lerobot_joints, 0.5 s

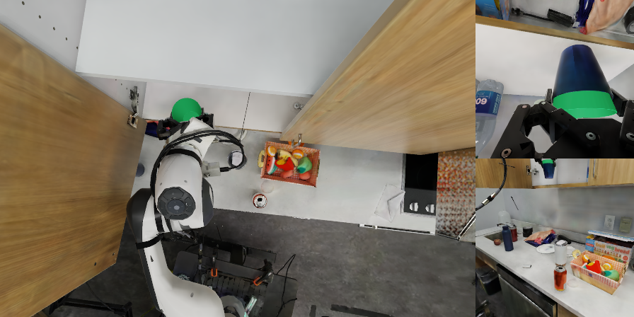R joints 21 13 -1 -75 0 132 0, 734 279 615, 63 25 -73, -35 93 1, 81. Camera 584 93 1357, 8 3 -100, 25 -97 -1
{"j1.pos": 21.4, "j2.pos": 13.3, "j3.pos": -0.7, "j4.pos": -75.4, "j5.pos": 0.5, "j6.pos": 132.4, "j7.pos": -0.5, "grip.pos": 92}

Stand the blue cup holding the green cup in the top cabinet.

{"j1.pos": 20.8, "j2.pos": 25.7, "j3.pos": -0.6, "j4.pos": -62.4, "j5.pos": 0.8, "j6.pos": 132.9, "j7.pos": -0.7, "grip.pos": 45}
